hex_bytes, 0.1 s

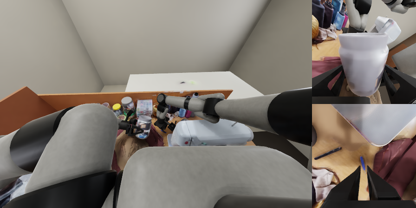R 57 607 326, 18 97 -17, -68 0 -73, 16. L -88 509 280, 97 22 -6, 9 -62 -78, 86. Base. Camera 653, 0 72 70, 100 0 0

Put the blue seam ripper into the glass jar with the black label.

7FF7EF8038127FF7FFCDC8008008008008008007E3800800800
